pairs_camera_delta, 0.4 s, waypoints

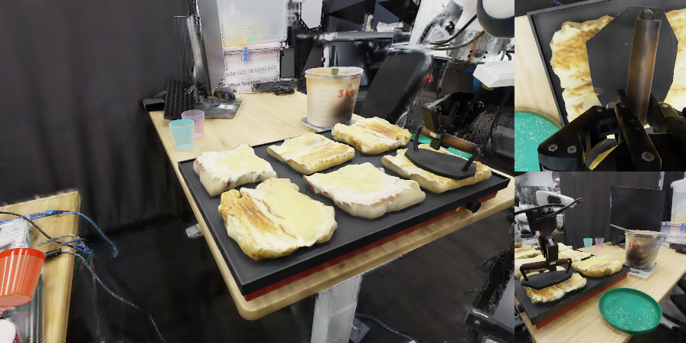R 391 -62 623, -1 85 52, -96 13 -23, 21. Camera 382, -2 -87 -48

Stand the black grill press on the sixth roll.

position x=+1 y=+3 z=+4 rotation rx=-0.4 ry=+0.2 rz=-0.2 grip=-21
